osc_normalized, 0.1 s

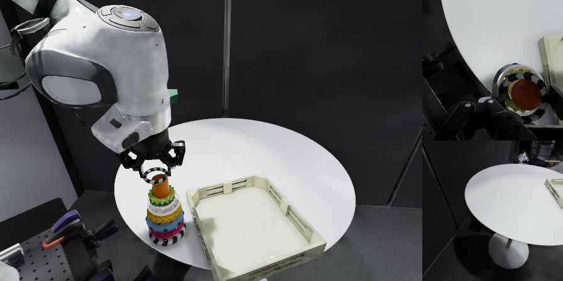R 379 -88 211, 15 29 -95, 82 -57 -4, 59. Camera 185 -484 536, 60 63 -49, 72 -69 0

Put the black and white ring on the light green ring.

[-0.002, 0.003, 0.001, 0.000, 0.005, -0.001, 0.05]
